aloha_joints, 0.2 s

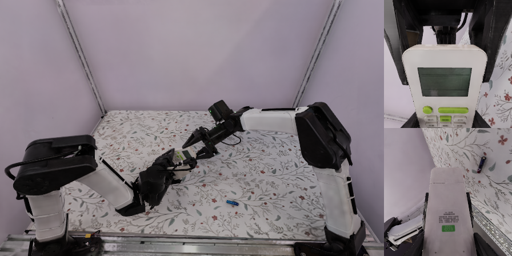R joints 39 123 93 -27 -63 59, 280 25 152, -37 85 -38, -21 -48 -85, 55. L joints -65 110 34 67 -49 52, 283 79 122, 95 -29 -9, -23 -47 -85, 55. Camera -175 -5 653, 76 3 -65, 3 -100 -2
[-1.141, 1.927, 0.585, 1.178, -0.854, 0.900, 0.60, 0.681, 2.148, 1.620, -0.475, -1.107, 1.028, 0.60]

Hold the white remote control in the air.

[-1.141, 1.927, 0.585, 1.178, -0.854, 0.900, 0.39, 0.681, 2.148, 1.620, -0.475, -1.108, 1.028, 0.33]
